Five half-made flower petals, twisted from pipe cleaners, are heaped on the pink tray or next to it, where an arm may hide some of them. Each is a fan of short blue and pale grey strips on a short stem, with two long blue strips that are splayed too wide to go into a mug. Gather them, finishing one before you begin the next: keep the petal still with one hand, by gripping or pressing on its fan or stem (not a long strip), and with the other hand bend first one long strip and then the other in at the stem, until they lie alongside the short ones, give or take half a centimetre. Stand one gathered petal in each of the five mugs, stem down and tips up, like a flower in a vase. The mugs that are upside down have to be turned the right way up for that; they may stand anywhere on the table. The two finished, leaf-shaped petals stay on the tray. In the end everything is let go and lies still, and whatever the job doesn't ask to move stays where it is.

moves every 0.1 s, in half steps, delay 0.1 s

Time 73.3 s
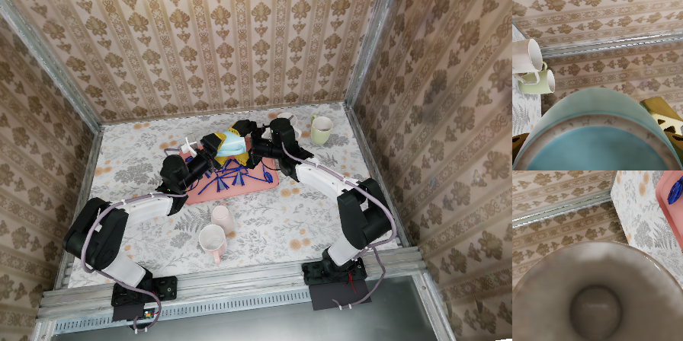C558 R478678392411523539512595471092 L475679390568491573499401488078

hold
hold
hold
hold
R500500500502500500460
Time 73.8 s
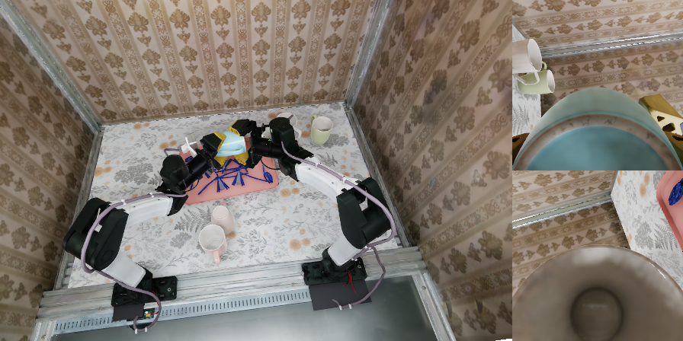C558 R478678392411523539512595471092 L475679390568491573499401488078

R500500500502500500460
R500500500500500500460
R500502500500500500460
R500502500500500500460
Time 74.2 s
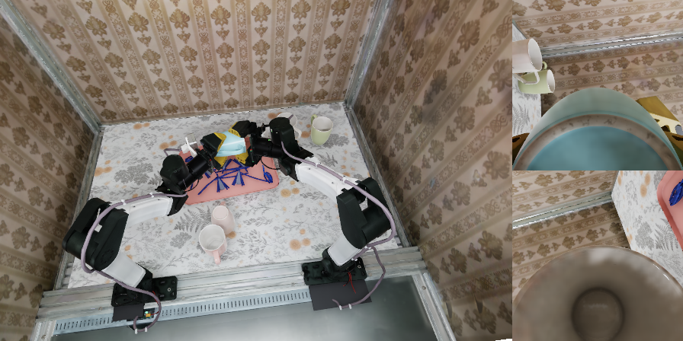C558 R478678392411523540511595471081 L475679390568491573499401488078

hold
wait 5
R500498500 L500502500502500500516
R500496500 L500504500502500500516
R500492500 L500506500500500500514
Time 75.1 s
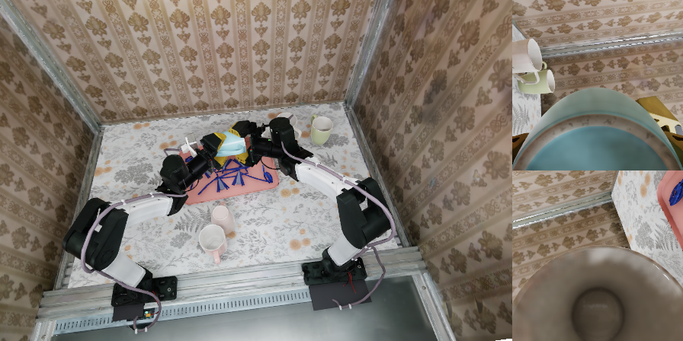C558 R478678392411523540512595471081 L475679390568490573499401488086

R500486498 L500518500
R500484496 L496518496
R500484496 L491520491
R504484500 L478522477
R507484505 L466524464
R519488512502498496490 L448530444498500504500
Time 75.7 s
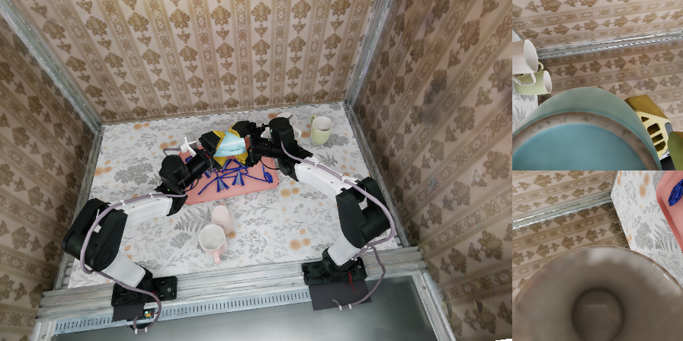C558 R477678392411523539512595471081 L474677389568489573498401487094

R531494524505502493490 L439536433495502507500
R550508534510502481490 L448548431492508517500
R564520538513502471490 L461560433487512527500
R569532530517498460490 L484578446479518540500
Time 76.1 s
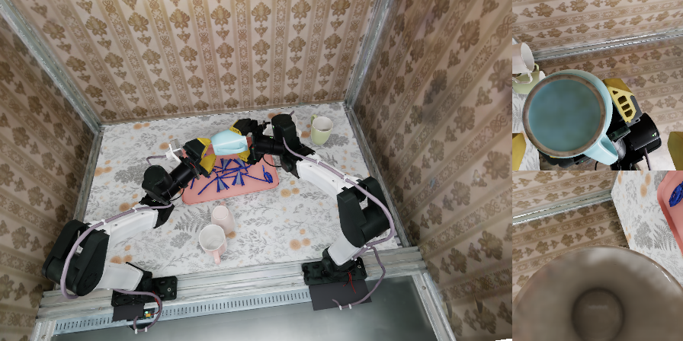C558 R480679394411526539515595472081 L464671380567482572497402479094

R562520519523492456490 L503632458461520556500
R536482506527488473490 L514672484447516554500
R516458502525488489490 L514674500445512544500
R504452498522490499490 L509652505450508532500
